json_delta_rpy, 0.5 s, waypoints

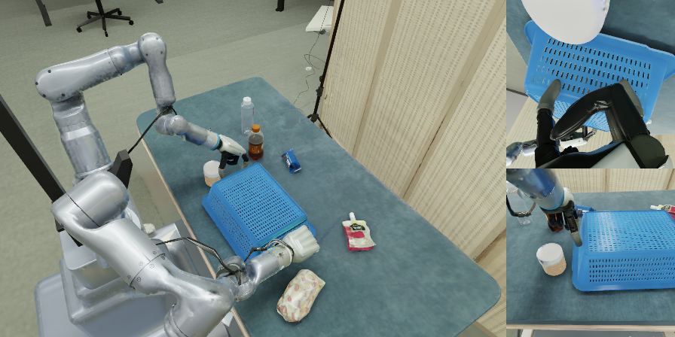R 424 -249 76, -4 81 -58, 100 5 0, 79, tips -39 82 130, -50 150 140, -44 86 82, -52 85 64, -65 83 51. L 396 66 93, -8 -63 -77, 95 19 -25, 79, tips 31 75 132, 51 144 143, 48 82 96, 54 78 73, 64 80 57. Camera 89 -647 946, 33 60 -73, 88 -48 0

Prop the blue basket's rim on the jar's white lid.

{"right": {"position": {"x": -1.9, "y": -8.3, "z": 4.6}, "rotation": {"roll": 12.3, "pitch": 1.0, "yaw": 0.8}, "grip": 0.74, "thumb": {"thumb_x": 0.0, "thumb_y": -0.1, "thumb_z": 0.0}, "index": {"index_x": 0.0, "index_y": 0.1, "index_z": 0.0}}, "left": {"position": {"x": 2.5, "y": -37.5, "z": 67.8}, "rotation": {"roll": 9.7, "pitch": 0.9, "yaw": -0.4}, "grip": 0.74, "thumb": {"thumb_x": 0.0, "thumb_y": -0.1, "thumb_z": 0.0}, "index": {"index_x": 0.0, "index_y": 0.1, "index_z": 0.0}}}
